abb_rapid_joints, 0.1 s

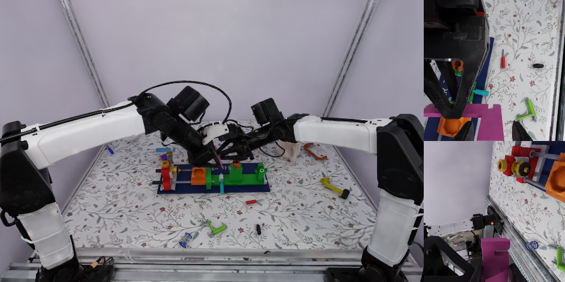R joints 36 107 81 -18 -56 50, 292 -11 216, -16 91 -39, 11 -37 -92, 21. L joints -52 103 100 -53 14 22, 247 10 237, 15 -58 -80, -98 -20 -4, 36. Camera -173 6 660, 77 2 -64, 1 -100 -2
T_ROB_R: MoveAbsJ [36.0,106.8,81.3,-17.8,-56.2,49.7], vmax, fine, tool0;
T_ROB_R: g_MoveTo 21.4;
T_ROB_L: MoveAbsJ [-52.1,103.2,99.8,-52.6,14.0,22.1], vmax, fine, tool0;
T_ROB_L: g_MoveTo 35.8;

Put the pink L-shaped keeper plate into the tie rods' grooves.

T_ROB_R: MoveAbsJ [36.1,106.6,80.8,-17.4,-55.9,50.2], vmax, fine, tool0;
T_ROB_R: g_MoveTo 0.0;
T_ROB_L: MoveAbsJ [-51.9,103.5,100.6,-52.3,14.1,22.2], vmax, fine, tool0;
T_ROB_L: g_MoveTo 36.0;
